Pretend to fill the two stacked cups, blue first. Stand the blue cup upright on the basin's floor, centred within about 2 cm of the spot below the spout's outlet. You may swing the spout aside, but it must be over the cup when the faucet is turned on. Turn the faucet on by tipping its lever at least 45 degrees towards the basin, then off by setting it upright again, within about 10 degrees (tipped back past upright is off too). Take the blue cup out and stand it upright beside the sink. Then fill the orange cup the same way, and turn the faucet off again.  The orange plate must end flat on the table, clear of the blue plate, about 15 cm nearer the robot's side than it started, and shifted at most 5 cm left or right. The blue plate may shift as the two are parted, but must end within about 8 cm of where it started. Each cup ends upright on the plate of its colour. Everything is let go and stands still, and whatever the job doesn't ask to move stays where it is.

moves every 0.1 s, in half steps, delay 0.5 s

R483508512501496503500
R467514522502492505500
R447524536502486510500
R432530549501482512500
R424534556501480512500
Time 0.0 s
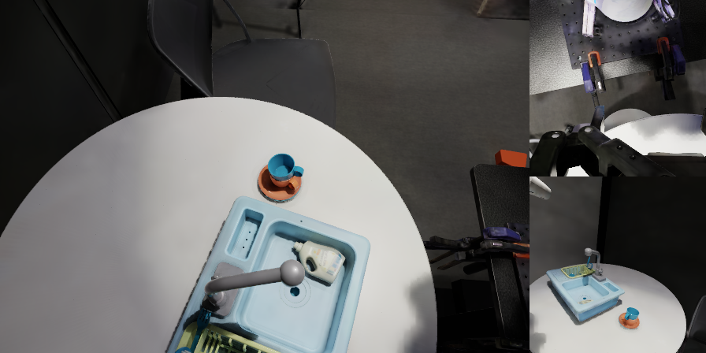C563 R608601282524596487468495405084e704514256

R419534561501480512500
R416532561502480510500
R415530561502478510500
R432520547501482507500
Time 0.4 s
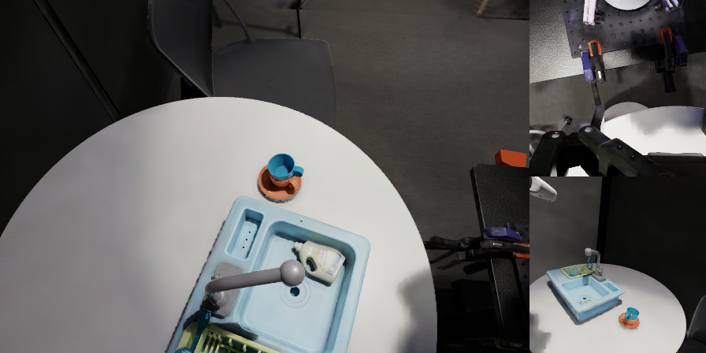C563 R604603284521597488471495404084e701513256

R432522547501482507500
R428522552500482509500
R419526556501480512500
R435520546501484507500
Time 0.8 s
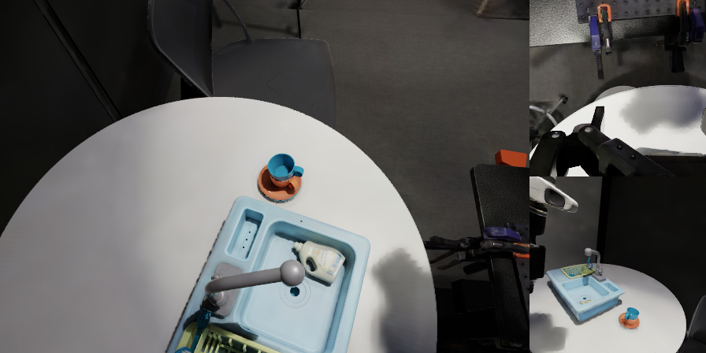C563 R593608292514599490480493402084e693509260

R432522547499484506500
R427524549498482508500
R416528553498480513500
R431522540497484510500
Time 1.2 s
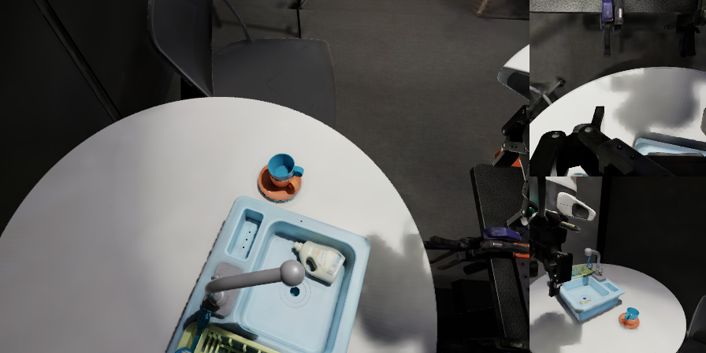C563 R583612298510599491488492401084e683506264

R429524541496484509500
R423526543495482511500
R414528549496480513500
R429522541497486512500
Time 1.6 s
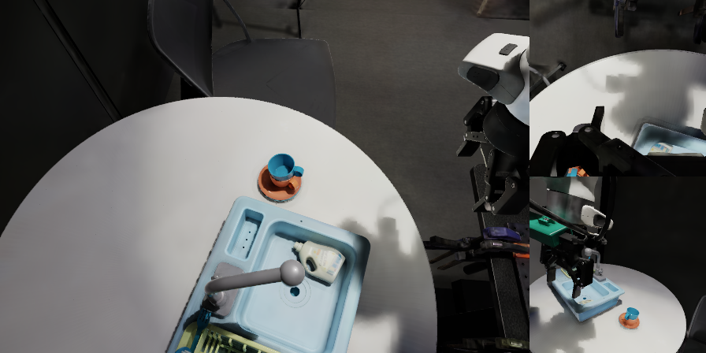C563 R575616305506600493497493400084e673504267

R428526543496484509500
R423526544495484511500
R413528551496480513500
R427524544497484510500
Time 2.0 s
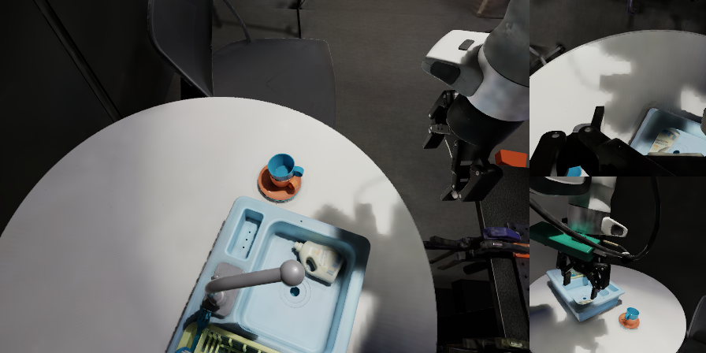C563 R565620311501600492505492400084e664504270

R426526546497484510500
R421528548495484511500
R412530553496480513500
R428524547497484512500
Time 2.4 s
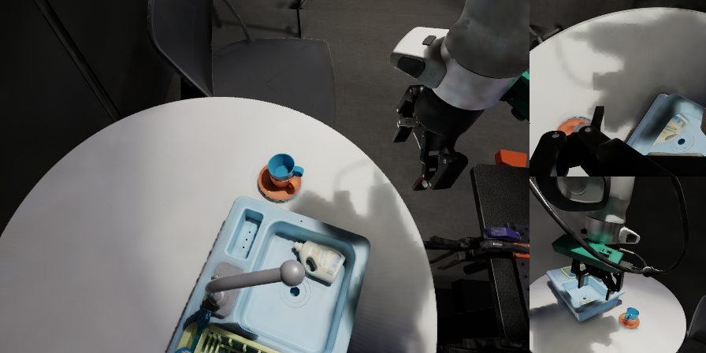C563 R556624316496599490513490401084e653505273

R427528553497484512500
R424528556495484511500
R415530561494482513500
R429524550495484511500
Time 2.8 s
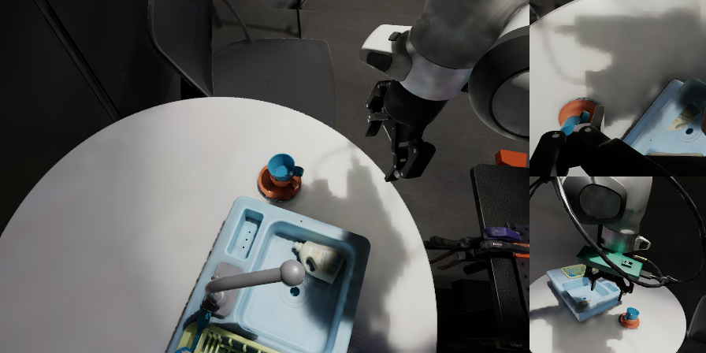C563 R547628322492599487522489403084e643508275

R426528546493482510500
R423528544490482511500
R414528549489480513500
R429522541491484509500
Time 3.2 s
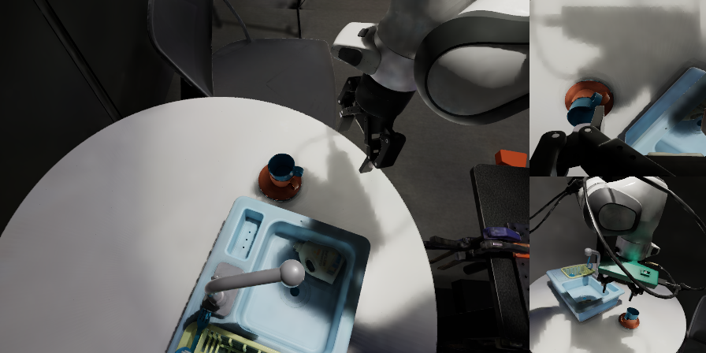C563 R537632328487598485530489405084e632512278

R431532535491482509500
R434538526488480510500
R437540520488480512500
R441538520488482510500
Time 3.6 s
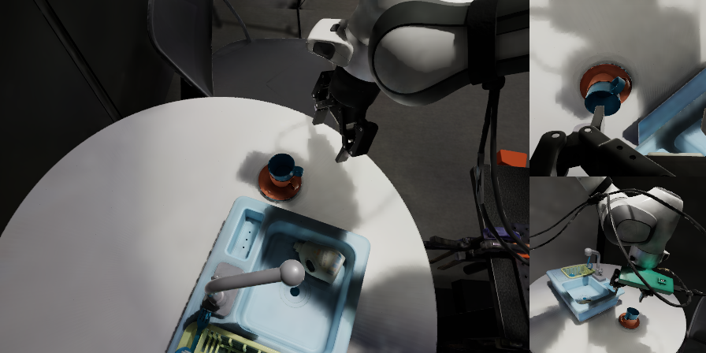C563 R528637335484597482537489408084e623518282

R451530518491486509500
R459524511491488509500
R468518502492490507500
R475514497492492507500
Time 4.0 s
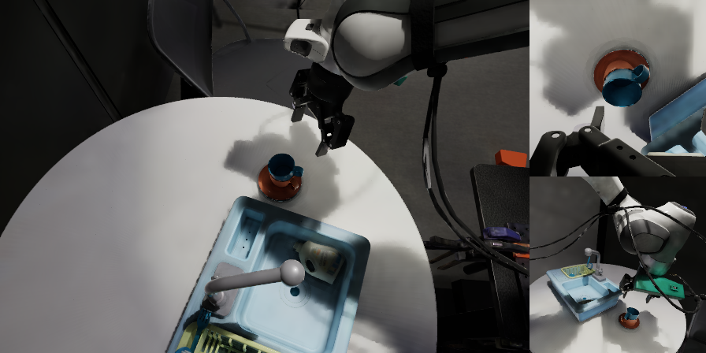C563 R520642339481596478545489411084e615524287

R479512497492492507500
R482510496492492507500
R484510497493494505500
R484510497493494505500
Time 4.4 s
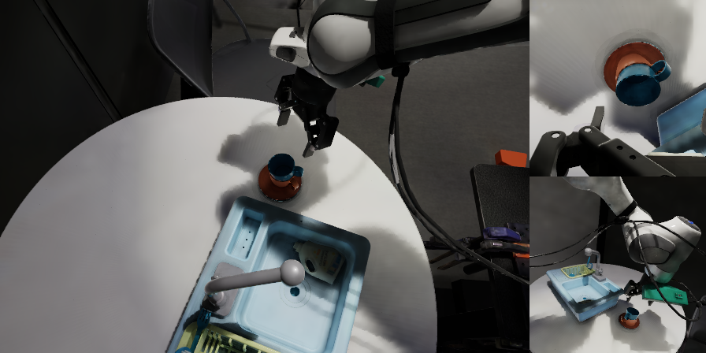C563 R515647342480595475551488415084e610531291

R486506497493496505500
R487500498493496505500
R488496501494496504500
R488494501496498505500
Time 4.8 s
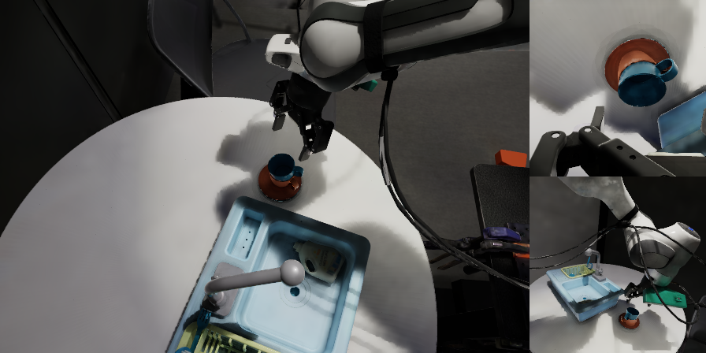C563 R513650341479594473554488416084e609533292

R489494499496498505500
R492494498496498505500
R494496499496498503500
R496496500
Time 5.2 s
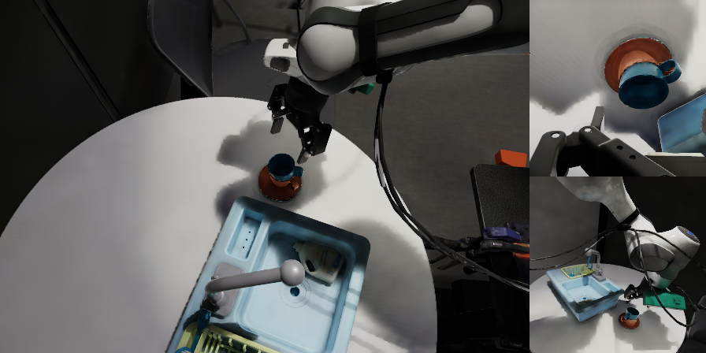C563 R512652341479594472555487417084e608534293

R497498501
hold
hold
hold
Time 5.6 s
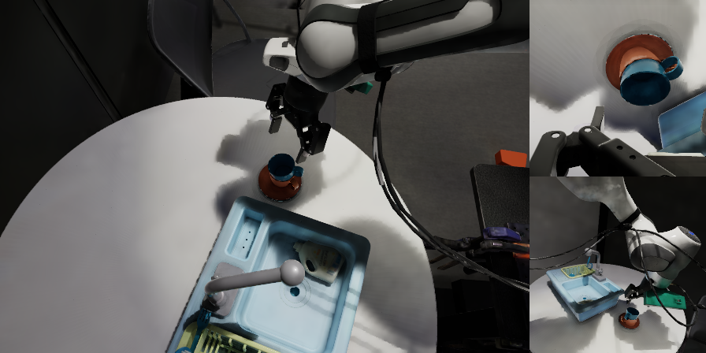C563 R511652341478593471555487418084e608534293

hold
hold
hold
R501506498500506500500
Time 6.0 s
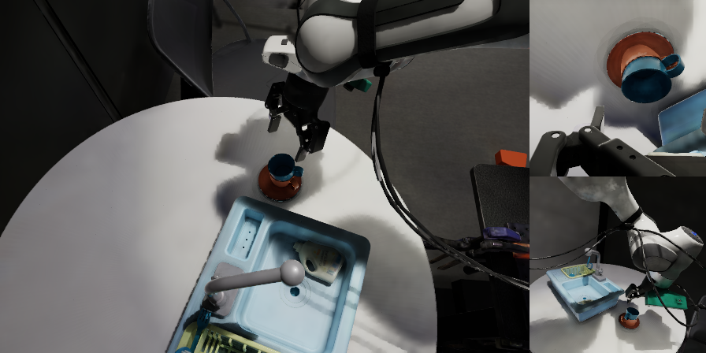C563 R511651341478593470556487418084e608535294

R501514498500512500500
R502528496500526500500
R504542495502538501500
R506552492503540499500
R506554487504534497500
R504546487504528497500
R503530490505520498500
R502522492505514498500
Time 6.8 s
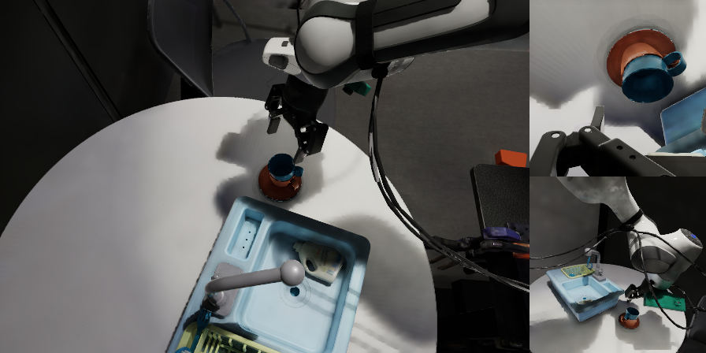C563 R510653341475592470552486416084e608535294

R501518494505510498500
R500518496505508498500
R500520496505508498500
R498522495504508497500
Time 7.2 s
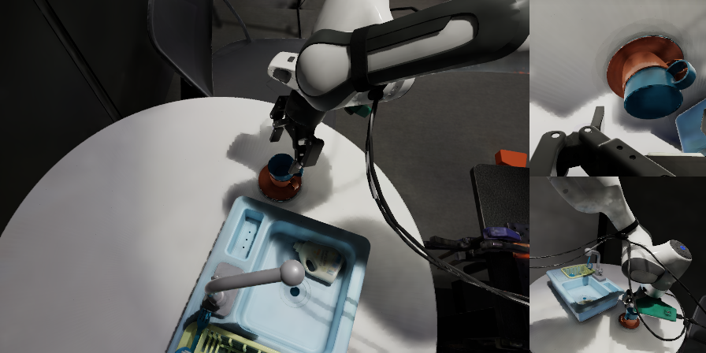C563 R510660339471592473540485409084e606537294

R498522495504508497500
R497520496505506498500
R496514500505506498500
R495508502505506498500
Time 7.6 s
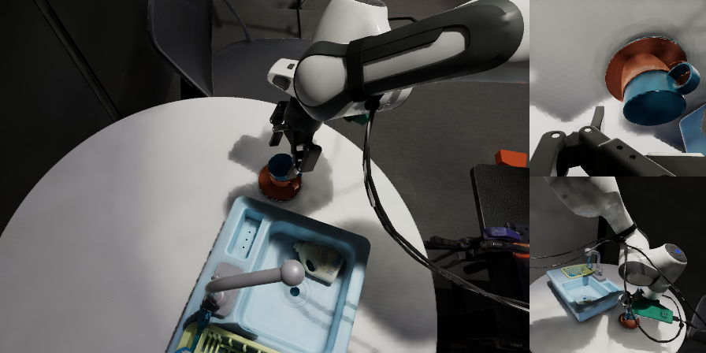C563 R509663338471592474538486408084e605538293

R496504503504506500500
R496502505504506500500
R496502505504506500500
R496502503504506500500
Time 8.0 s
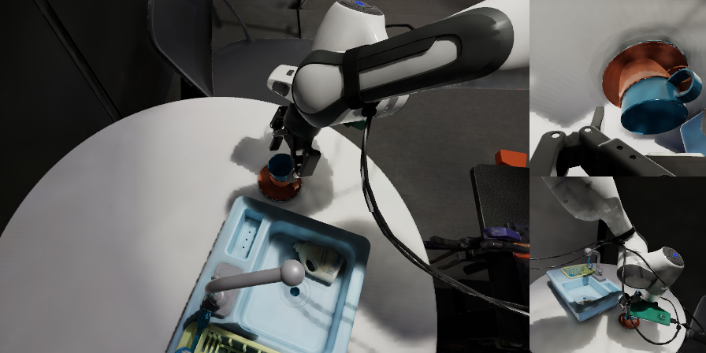C563 R509666337471592473537485408084e605539294

R497502501504506500500
hold
R504502497
R507500499
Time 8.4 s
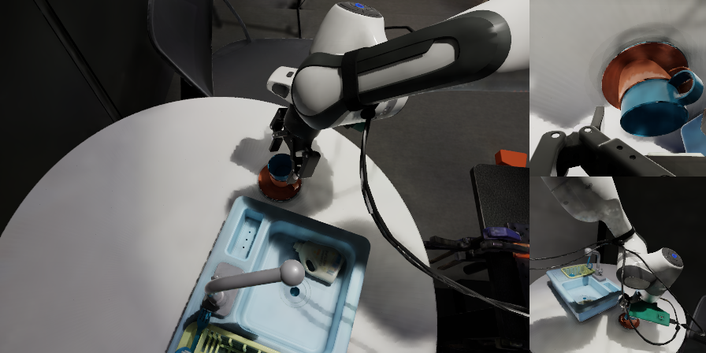C563 R509666337471592474537485408084e604539294

R509500500
R508498502
R506496501
R504494502
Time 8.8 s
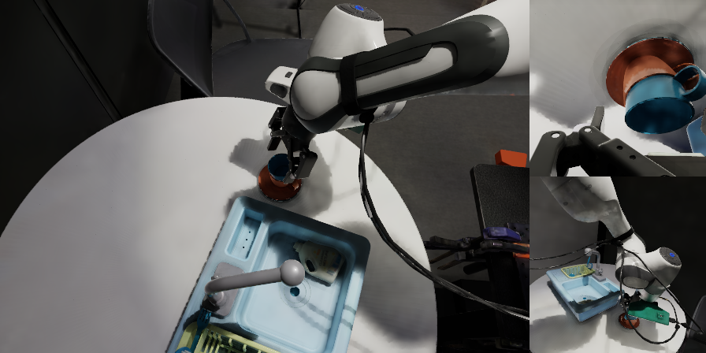C563 R508666338470592476535487407084e604539293

R504494502
R503494499
R501494498
R502496496
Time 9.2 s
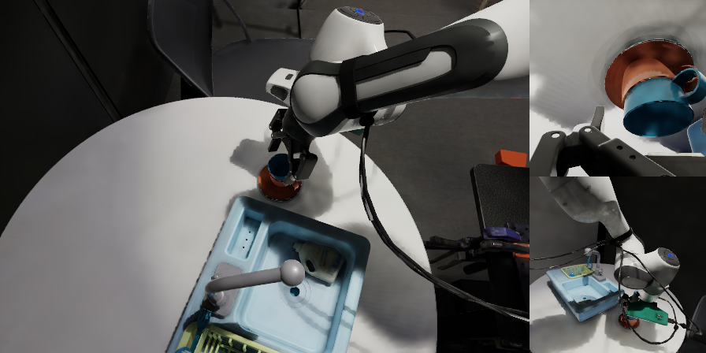C563 R508667338470592476534487407084e604539293

R502496496
R502498496
hold
hold
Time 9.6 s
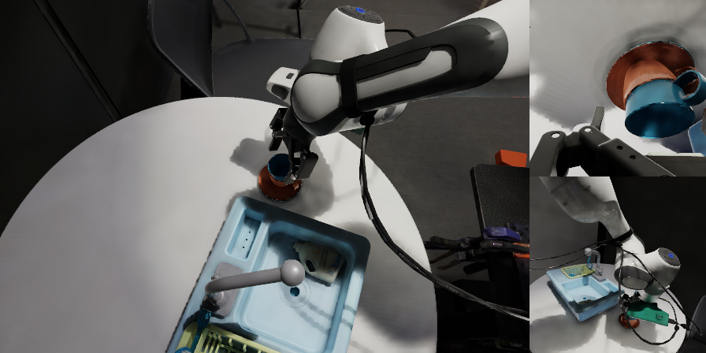C563 R509667338470593477534488407084e604539293

hold
hold
hold
R500500500498498499460
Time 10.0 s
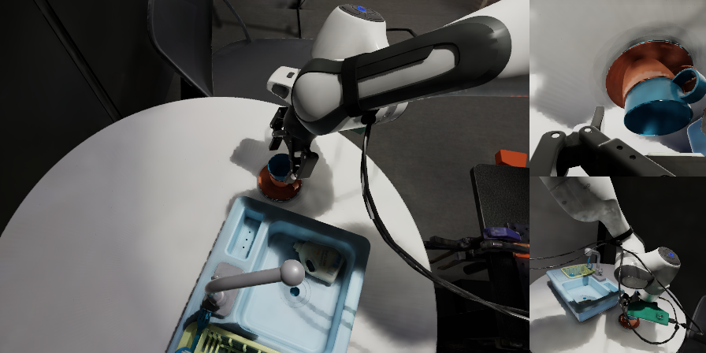C563 R509666338470592477534488407084e604539293

R500500500498498499460
R500500500498498499460
R499500502500500500460
R499500502500500500460
R499500502500500500460
R499500502500500500460
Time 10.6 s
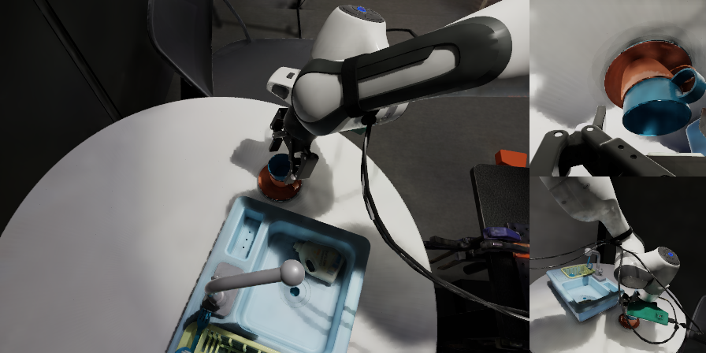C563 R509666338470592477534487407077e604539293

R499500502500500500460
hold
hold
hold
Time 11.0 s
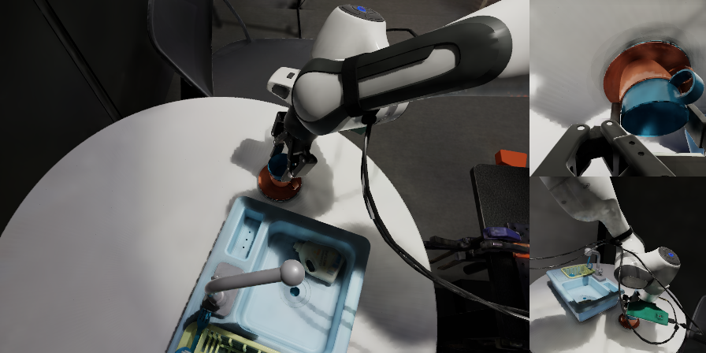C563 R509666337470592476534487407058e604539293

hold
R497482501
R497464501
R503426490500496500490
R506396478502494501490
R520386445503488504490
R534390412505482504490
R544418392505480504490
R547442387505478504490
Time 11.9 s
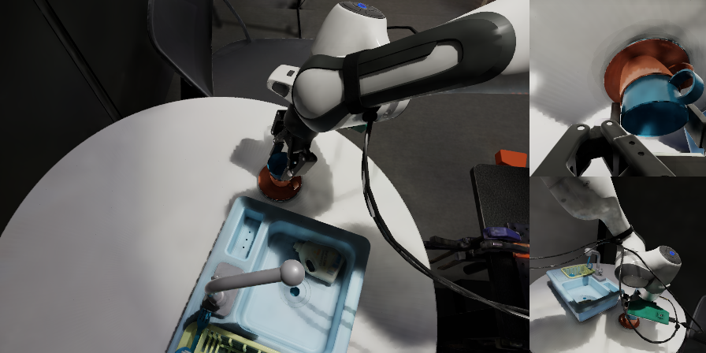C563 R509664338470592476535487407058e605537292

R545462391504478506490
R539476399505478507490
R534484403506478510490
R529486405506480510490
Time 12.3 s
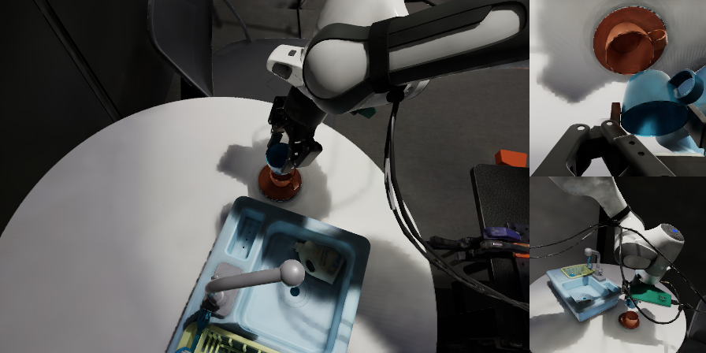C563 R508648332468591474541489409058e611529288

R523488402505482512490
R520488401505482512490
R520490401505482513490
R519490407505484513490
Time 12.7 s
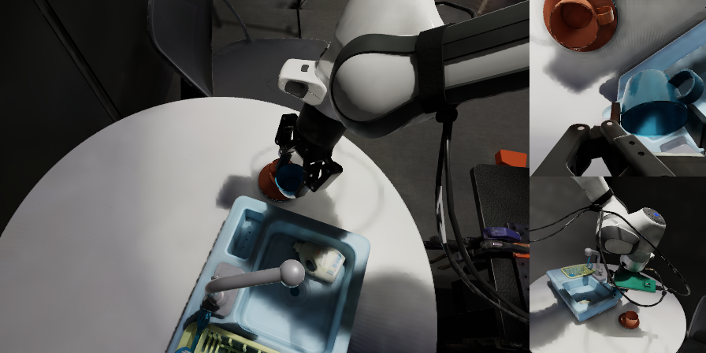C563 R512642316470591470551489415058e618521282

R518492418504486511490
R516492432504488511490
R511494445505490509490
R510494458505492509490
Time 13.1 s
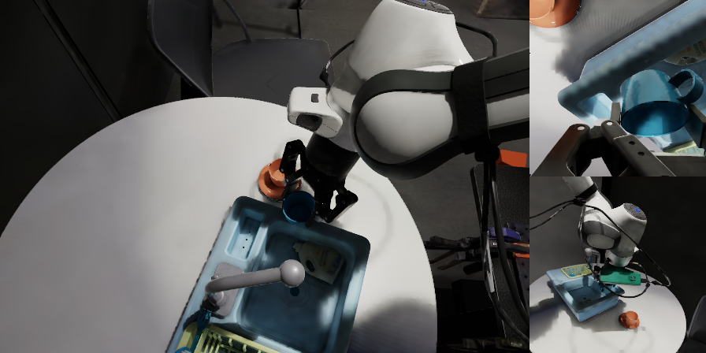C563 R515640301470590468560491420058e623517278

R508496466505494509490
R505496471503496508490
R505496476504496506490
R503496479504498506490
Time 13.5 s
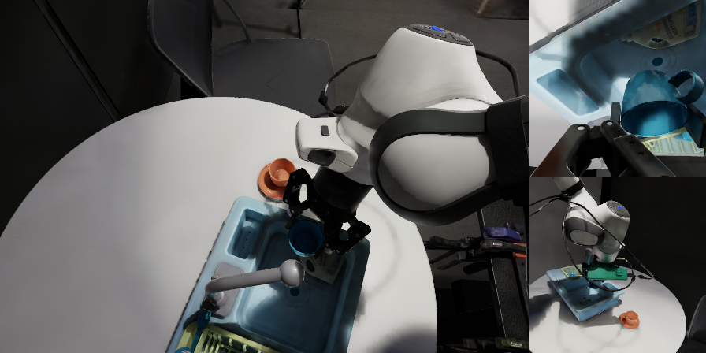C563 R516639288469588465566493425058e626514275

R503496479505498507490
R503498479505498507490
R503498481504498506490
R502498487504498506490
